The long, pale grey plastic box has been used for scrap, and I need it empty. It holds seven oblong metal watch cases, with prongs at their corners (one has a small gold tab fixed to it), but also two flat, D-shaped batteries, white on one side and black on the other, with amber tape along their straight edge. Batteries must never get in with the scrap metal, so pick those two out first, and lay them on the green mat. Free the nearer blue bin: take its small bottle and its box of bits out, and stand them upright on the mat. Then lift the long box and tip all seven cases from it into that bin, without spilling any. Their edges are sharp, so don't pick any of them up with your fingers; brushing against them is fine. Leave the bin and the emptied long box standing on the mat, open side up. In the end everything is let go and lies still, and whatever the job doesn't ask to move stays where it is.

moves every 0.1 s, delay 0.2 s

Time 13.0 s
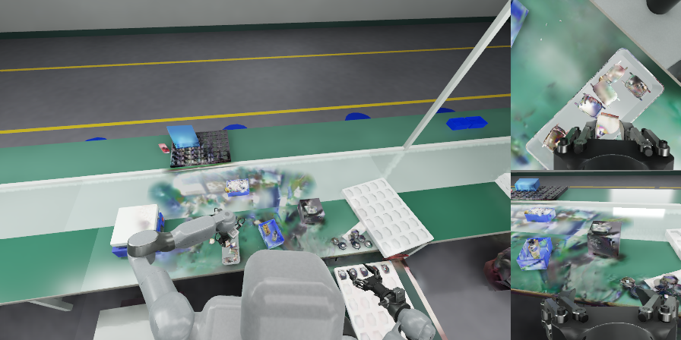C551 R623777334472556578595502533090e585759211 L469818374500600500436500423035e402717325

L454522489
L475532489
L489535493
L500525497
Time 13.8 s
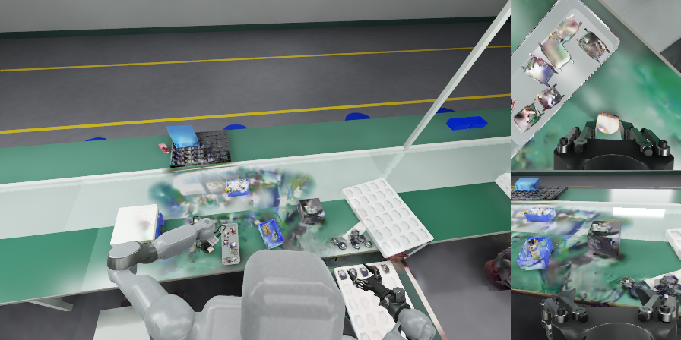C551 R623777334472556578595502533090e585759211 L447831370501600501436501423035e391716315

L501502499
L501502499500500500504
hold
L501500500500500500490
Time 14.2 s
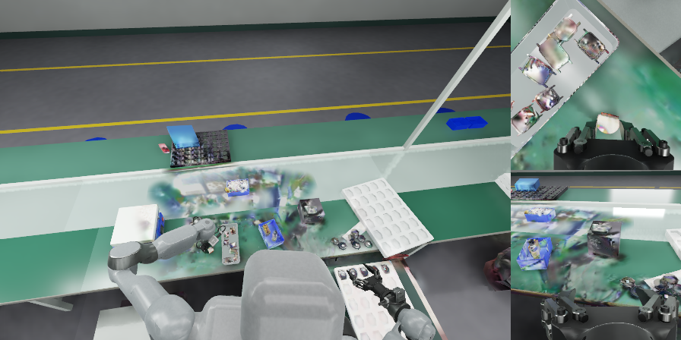C551 R623777334472556578595502533090e585759211 L447831369501600501436501423035e391716315

hold
L500500500500500500504
hold
hold
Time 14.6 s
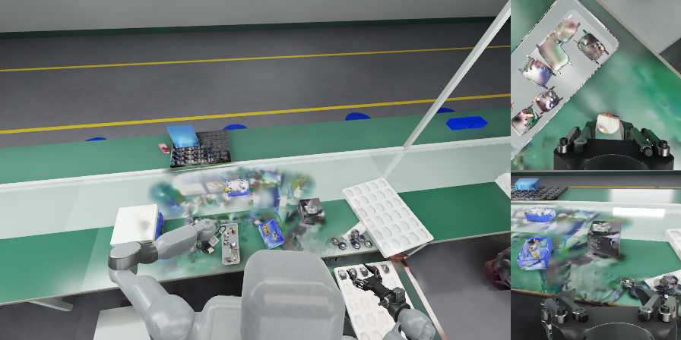C551 R623777334472556578595502533090e585759211 L448831369501600501436501423035e391716315

L500499500500500500514
L500499500500500500510
L500489500500500500506
L500479501
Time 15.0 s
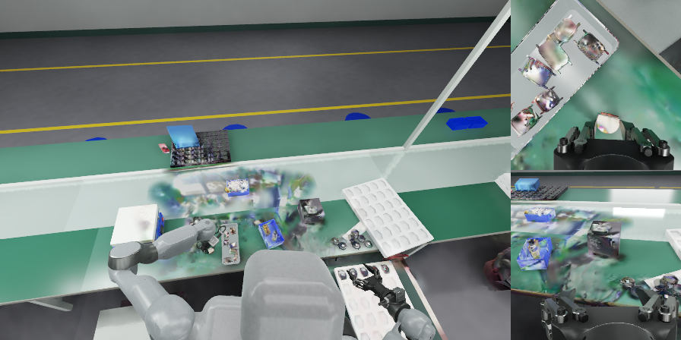C551 R623777334472556578595502533090e585759211 L448831369501600501436501423044e391716314

L507466512498493491500
L514457522497487482500
L515467537496482478500
L521481544495480475500
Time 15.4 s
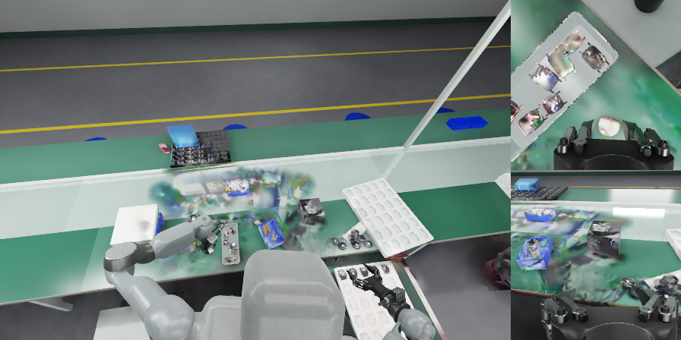C551 R623777334472556578595502533090e585759211 L450823368510599496441502419044e389715313

L523493546494479474500e512522505
L521502541492479474500e517529506
L522505540492478474500
L521503542492478475500
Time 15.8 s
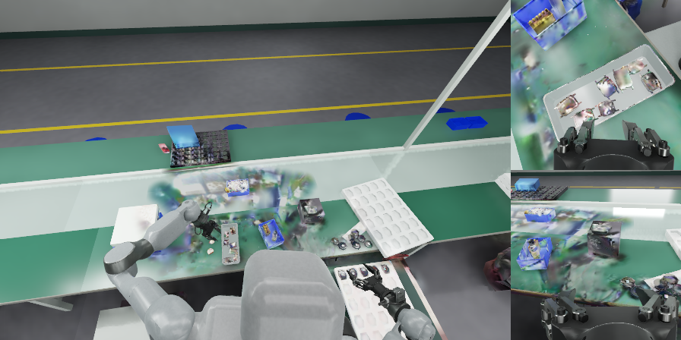C551 R623777334472556578595502533090e585759211 L463816386552585495473511404044e393720314

L518503539493480477500
L516504536493482478500
L510505525495487484500
L505505517497490491500
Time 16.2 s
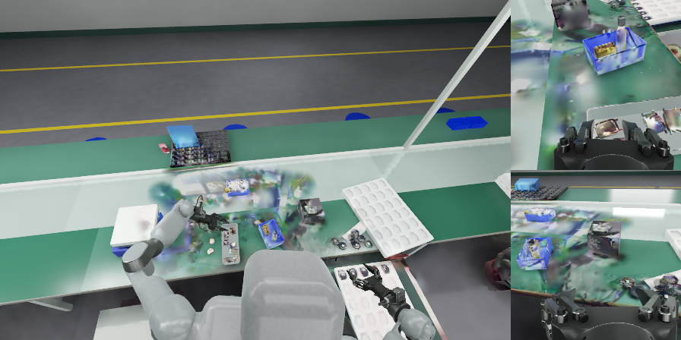C551 R623777334472556578595502533090e585759211 L472815400577564504501506400044e401729318

L501501509498495496500
L500500503
hold
L500498501
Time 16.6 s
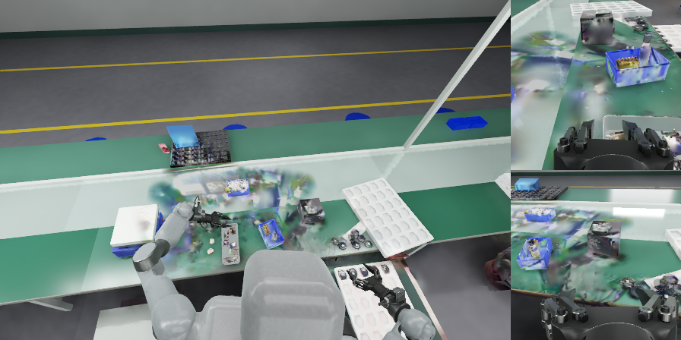C551 R623777334472556578595502533090e585759211 L475817405583555510512500401044e407734320

L500498501
L501498502
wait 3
R501499501e502499499
R505495503501500498500e507496498
R510490506501500496500e514492496
R514485510502499493500e522487494
